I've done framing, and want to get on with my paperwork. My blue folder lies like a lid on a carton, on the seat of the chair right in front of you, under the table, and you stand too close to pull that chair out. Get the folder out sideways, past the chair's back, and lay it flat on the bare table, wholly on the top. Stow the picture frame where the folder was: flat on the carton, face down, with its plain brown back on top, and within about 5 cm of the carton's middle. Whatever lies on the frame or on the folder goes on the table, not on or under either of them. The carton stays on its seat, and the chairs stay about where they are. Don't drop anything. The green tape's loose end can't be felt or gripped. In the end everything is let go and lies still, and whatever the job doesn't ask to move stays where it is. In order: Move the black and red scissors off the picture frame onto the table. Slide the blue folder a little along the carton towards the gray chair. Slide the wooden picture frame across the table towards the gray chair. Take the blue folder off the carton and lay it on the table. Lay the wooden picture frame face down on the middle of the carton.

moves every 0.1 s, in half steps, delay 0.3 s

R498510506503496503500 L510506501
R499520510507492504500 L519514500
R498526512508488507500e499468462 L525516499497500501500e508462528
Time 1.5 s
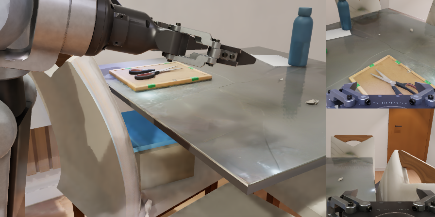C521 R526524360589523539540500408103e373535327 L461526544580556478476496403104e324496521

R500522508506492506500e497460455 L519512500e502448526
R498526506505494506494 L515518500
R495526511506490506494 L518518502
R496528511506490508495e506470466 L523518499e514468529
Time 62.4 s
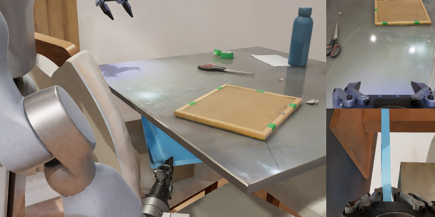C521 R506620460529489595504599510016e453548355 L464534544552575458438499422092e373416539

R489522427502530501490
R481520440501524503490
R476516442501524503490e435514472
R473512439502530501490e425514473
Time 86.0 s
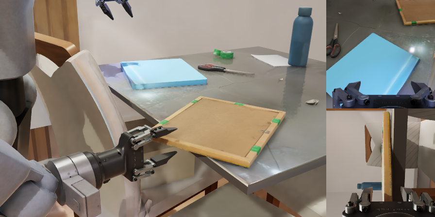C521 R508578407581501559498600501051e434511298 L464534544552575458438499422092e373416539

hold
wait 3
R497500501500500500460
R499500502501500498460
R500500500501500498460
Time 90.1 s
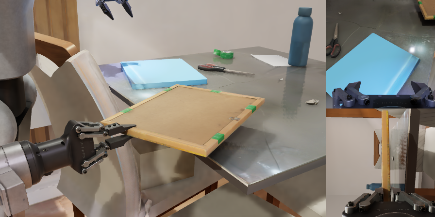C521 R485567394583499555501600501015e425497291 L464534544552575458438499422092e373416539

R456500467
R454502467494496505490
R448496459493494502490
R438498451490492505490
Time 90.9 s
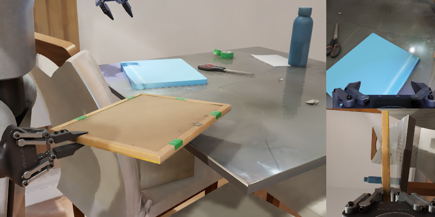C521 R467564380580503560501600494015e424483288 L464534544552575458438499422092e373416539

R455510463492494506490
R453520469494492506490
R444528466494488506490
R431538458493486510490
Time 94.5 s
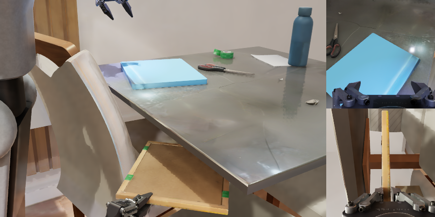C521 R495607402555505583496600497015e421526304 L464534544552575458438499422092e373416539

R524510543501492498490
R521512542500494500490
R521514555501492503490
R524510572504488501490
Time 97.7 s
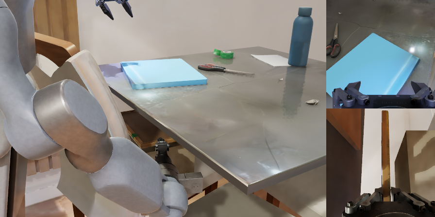C521 R496617485496501600498600499015e457548365 L464534544552575458438499422092e373416539

R493504515e517492520
R495502515500498500490e519490520
R495502509
R498502506
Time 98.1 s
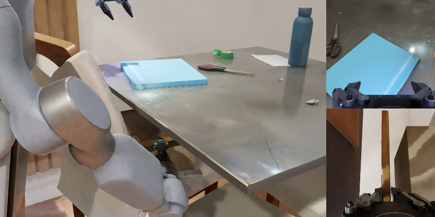C521 R495617488495501600498600499015e458548368 L464534544552575458438499422092e373416539

hold
hold
hold
hold
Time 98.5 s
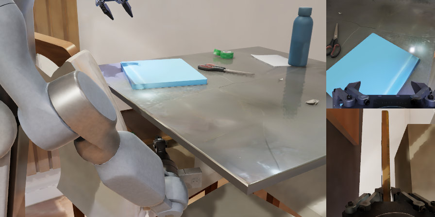C521 R494617489493501600499600499015e460547370 L464534544552575458438499422092e373416539

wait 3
R502514501497498501490
R502526501494498500490
R504528499492500498490
R505518497
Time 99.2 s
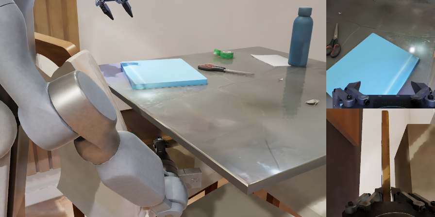C521 R494619489493502600498600498015e460547371 L464534544552575458438499422092e373416539

R503514499
R500514500498498499490
R503518499496498501490
R505518497
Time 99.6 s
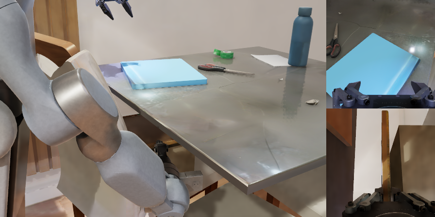C521 R495622489493504600499600495015e460547375 L464534544552575458438499422092e373416539

R503516499496500499490
R501516498e505496504
R501512496
R499510496e504498493
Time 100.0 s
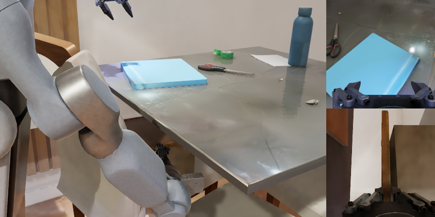C521 R495624489492506600498600494015e460547379 L464534544552575458438499422092e373416539

R500510494e502500488
R498510493
R497510495e502500486
R499508496e502500486
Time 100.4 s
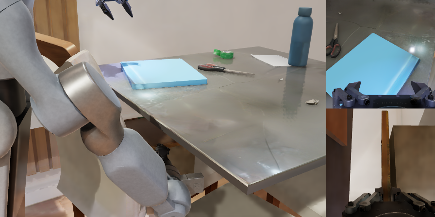C521 R495625490492506600499600494015e461546381 L464534544552575458438499422092e373416539

R499508496e502500486
R499506496e502500486
R499504497e502500486
R499504497e502500486
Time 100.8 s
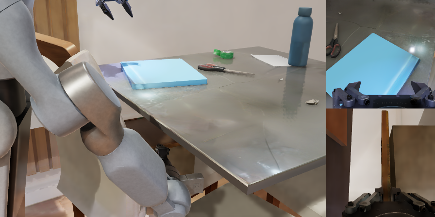C521 R495625489492506600499600493015e461546381 L464534544552575458438499422092e373416539

R499504497
Re502500488
Re502500488
Re502500488
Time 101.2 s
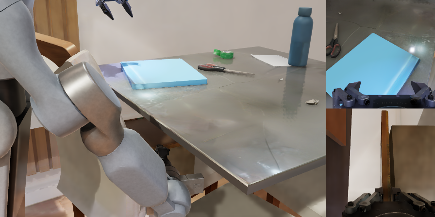C521 R495626489492507599499600493015e461546381 L464534544552575458438499422092e373416539

Re502500488
R500500500498500499540e502500488
R500500500498500499540e502500488
R501490503502502501539
R501494503502502501520
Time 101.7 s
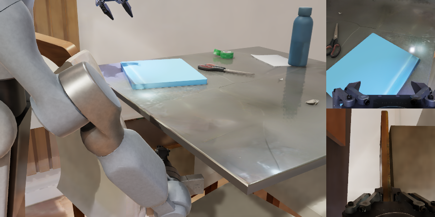C521 R495627489492509599499600491019e461546380 L464534544552575458438499422092e373416539

R500500500500500500507
hold
hold
hold
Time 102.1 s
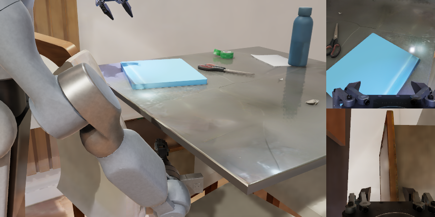C521 R495626489493508599499600492058e461546379 L464534544552575458438499422092e373416539

hold
R503500476
R506502454498500499500
R511504432496500501500
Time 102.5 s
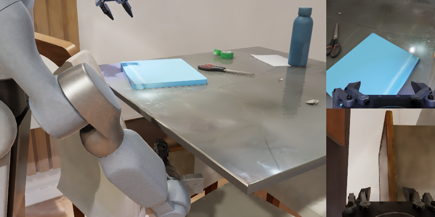C521 R495626489492508599499600492058e461546377 L464534544552575458438499422092e373416539

R507500431496500501500
R504490432496502499500
R505484430496502499500
R502482446
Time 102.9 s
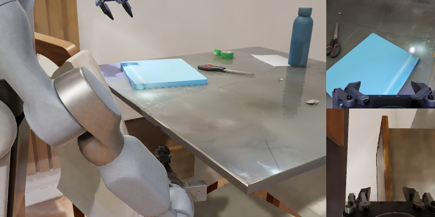C521 R496627477492511599499599489058e462545367 L464534544552575458438499422092e373416539

R500482452498502499500
R500480454
R501482450497502501500
R499486464e509476459
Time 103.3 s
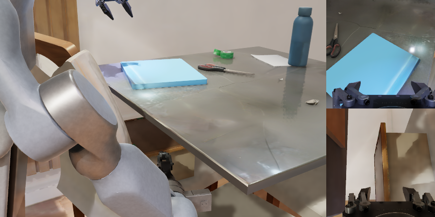C521 R497624465494514599499599486058e463542352 L464534544552575458438499422092e373416539

R498490479e512480476
R498494480499500497500
R500492479
R500494479
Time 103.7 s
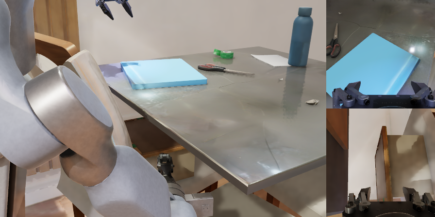C521 R498622457495515599498599485058e463538343 L464534544552575458438499422092e373416539

R501494484
R502494486498500499500
R503494484e511482485
R503494484e512482487
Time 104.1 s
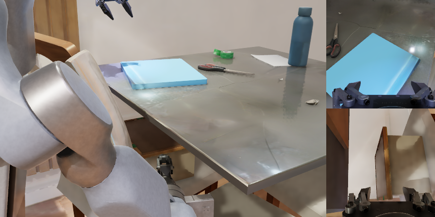C521 R498621454495515599499599485058e463536340 L464534544552575458438499422092e373416539

R499496489
R500500494
hold
hold
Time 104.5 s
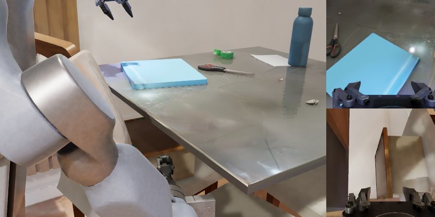C521 R498620451495516599499599484058e464534338 L464534544552575458438499422092e373416539

hold
hold
hold
hold
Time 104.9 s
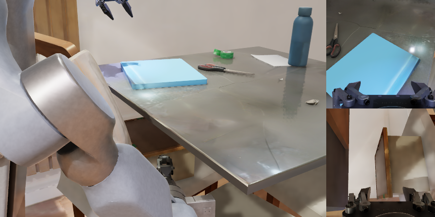C521 R498620451495516599499599484058e465534338 L464534544552575458438499422092e373416539

hold
hold
hold
hold
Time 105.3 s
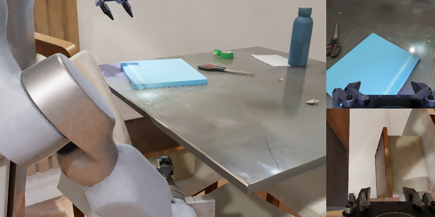C521 R498620451495516599499599484058e465534338 L464534544552575458438499422092e373416539

hold
hold
hold
hold
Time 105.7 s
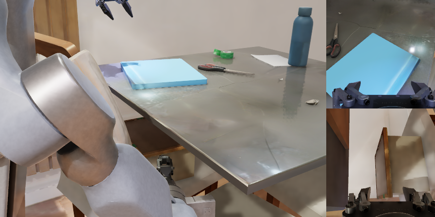C521 R498620451495516599499599484058e465534338 L464534544552575458438499422092e373416539

done
